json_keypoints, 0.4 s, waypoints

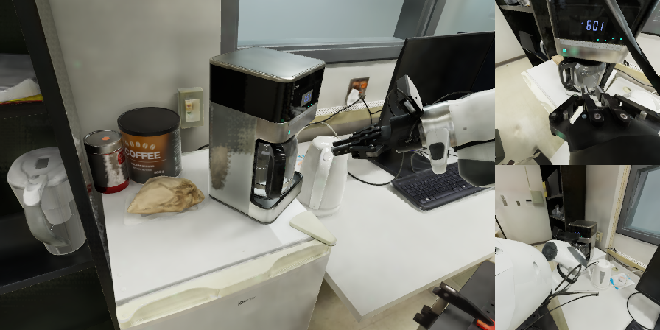R 510 -31 332, 74 46 -49, 54 -84 2, 24. Camera 159 506 659, 66 -53 -54, -59 -81 7
{"arm": {"points": [421.5, -85.9, 390.5, 498.5, -12.2, 331.2, 522.0, -49.1, 332.1]}}

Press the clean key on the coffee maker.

{"arm": {"points": [448.0, -94.8, 445.1, 547.7, -48.1, 396.4, 554.4, -67.0, 396.3]}}
